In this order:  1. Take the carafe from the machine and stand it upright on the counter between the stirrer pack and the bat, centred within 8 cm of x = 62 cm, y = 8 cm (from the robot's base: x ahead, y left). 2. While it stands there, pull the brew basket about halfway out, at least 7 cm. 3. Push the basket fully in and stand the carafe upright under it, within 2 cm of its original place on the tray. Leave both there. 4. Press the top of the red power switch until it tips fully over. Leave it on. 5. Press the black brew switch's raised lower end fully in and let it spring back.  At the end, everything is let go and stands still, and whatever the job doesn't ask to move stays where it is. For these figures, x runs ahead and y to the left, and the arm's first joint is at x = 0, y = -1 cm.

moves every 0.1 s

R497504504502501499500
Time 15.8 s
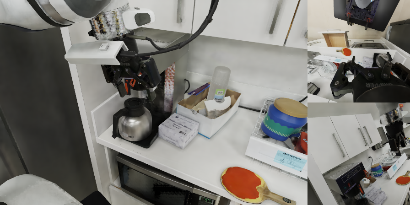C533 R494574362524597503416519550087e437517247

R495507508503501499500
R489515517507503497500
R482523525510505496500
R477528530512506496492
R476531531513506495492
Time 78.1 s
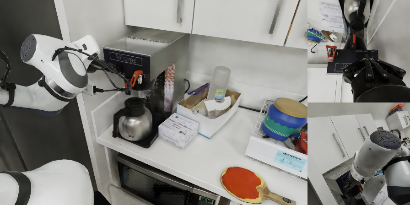C533 R463585442542548577412500548000e412524290

R502500508
R502500508
R500500506
R500500505
R500500504
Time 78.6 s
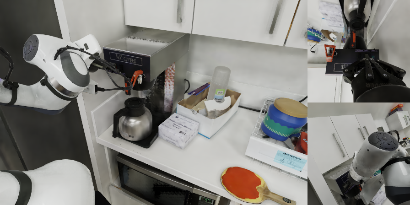C533 R464585443543548577412501548000e412524292

R499500503
R499500503
R499500503
R499500503
R499500503
R499500503
R499500503
R499500503
R499500503
R499500503
R496500497
R493500490
R498503485
R504505481
R513508479
R517509481
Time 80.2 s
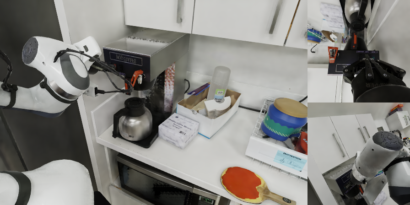C533 R465586440542548577412501548000e412524290

R515508484
R512506488
R509504492
R507502496
R506501499
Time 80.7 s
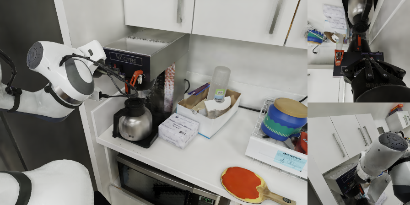C533 R468588438543548577413500548000e412523291

R506500501
R506500502
R505500503
R503500505
R502500506
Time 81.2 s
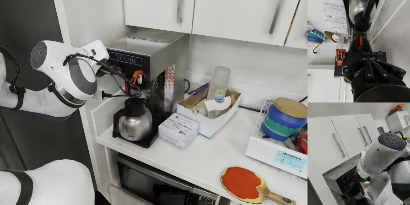C533 R471587439543548577413500549000e413523292

R501500507
R500501506
R500500505
R500500504
R500499504
R500499504
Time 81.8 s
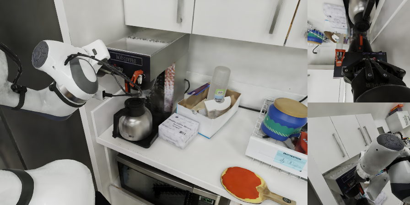C533 R471588439543548577413500549000e414522293

R500499504
R500499504
R500499504
R501498503
R501498503
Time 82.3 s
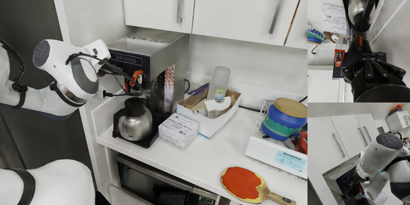C533 R471588439542549576412500548000e415521293

R501497503
R501497503
R501497503
R501497503
R497496494
R492495486
R486490474500501499524
